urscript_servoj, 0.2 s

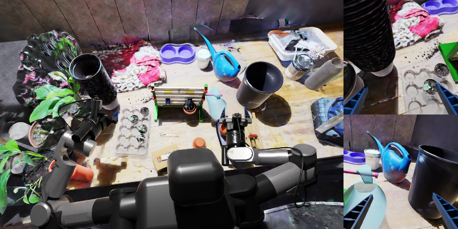R joints -46 -89 83 -144 33 88 14, 422 -332 187, 96 -22 -16, -18 -96 23, 97. L joints 0 78 20 -125 70 56 70, 455 340 237, 78 -17 -60, -23 -97 -2, 101. Camera 19 30 1137, 39 -2 -92, -9 -100 -2
servoj([-0.8077, -1.5619, 1.4523, -2.5099, 0.5697, 1.5357, 0.2490]) # right
rq_move(11) # right
servoj([-0.0027, 1.3654, 0.3545, -2.1874, 1.2239, 0.9828, 1.2223]) # left
rq_move(0) # left

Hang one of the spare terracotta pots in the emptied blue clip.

servoj([-0.6334, -1.5259, 1.5995, -2.4529, 0.9155, 1.5161, 0.3952]) # right
rq_move(9) # right
